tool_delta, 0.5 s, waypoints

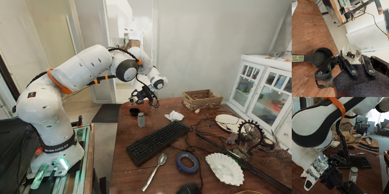R -131 481 880, -87 48 -14, -49 -81 33, 49. Camera 609, 0 45 89, 100 1 0

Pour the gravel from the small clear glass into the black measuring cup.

R468493507495501490460
